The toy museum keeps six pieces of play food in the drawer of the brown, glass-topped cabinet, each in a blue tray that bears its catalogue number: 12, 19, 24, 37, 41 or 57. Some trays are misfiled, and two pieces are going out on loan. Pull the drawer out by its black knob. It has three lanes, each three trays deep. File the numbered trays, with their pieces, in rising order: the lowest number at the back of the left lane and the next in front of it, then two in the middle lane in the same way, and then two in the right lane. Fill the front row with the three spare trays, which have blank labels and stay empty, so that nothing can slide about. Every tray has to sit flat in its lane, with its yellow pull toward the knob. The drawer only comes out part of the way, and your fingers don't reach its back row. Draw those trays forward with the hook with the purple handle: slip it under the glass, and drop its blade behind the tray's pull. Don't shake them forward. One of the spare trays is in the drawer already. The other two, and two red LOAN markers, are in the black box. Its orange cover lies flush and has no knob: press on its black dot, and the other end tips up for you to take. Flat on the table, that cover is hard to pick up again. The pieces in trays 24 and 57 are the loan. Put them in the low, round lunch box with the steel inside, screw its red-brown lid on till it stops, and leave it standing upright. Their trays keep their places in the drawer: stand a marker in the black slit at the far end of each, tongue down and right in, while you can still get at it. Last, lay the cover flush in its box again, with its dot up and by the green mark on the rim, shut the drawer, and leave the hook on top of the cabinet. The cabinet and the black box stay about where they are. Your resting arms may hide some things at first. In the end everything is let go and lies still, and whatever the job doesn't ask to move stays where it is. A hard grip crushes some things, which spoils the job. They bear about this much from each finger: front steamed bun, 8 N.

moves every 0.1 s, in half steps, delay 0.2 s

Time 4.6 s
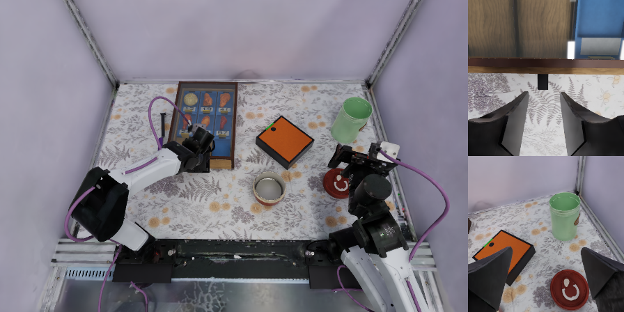C560 R583668356522503597597510477088 L466724370500585553600502497040

L491526506
L490528505
L487532506
L486532503
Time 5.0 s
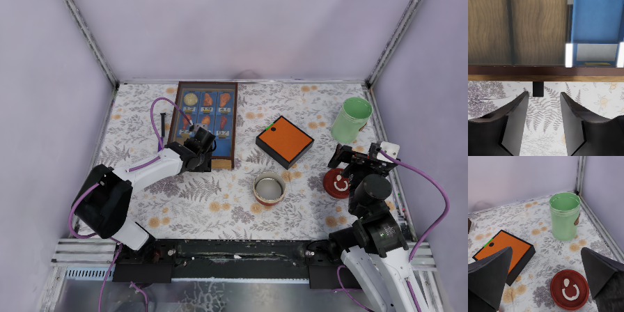C560 R583668356522503597597510477088 L467725372502584554600500497040

L486526503
L489520503
L487516501
L487516499
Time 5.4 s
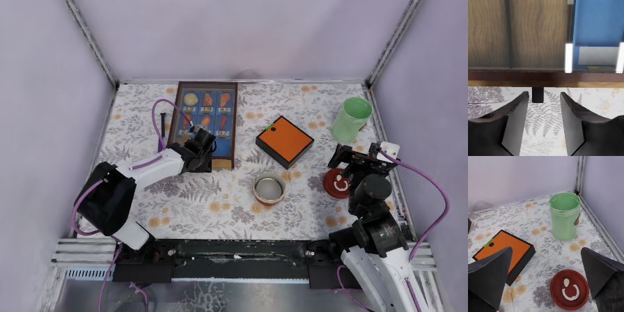C560 R583668356522503597597510477088 L467728372502584553600500497040

L485516498
L485516498
L487512499
L494506501
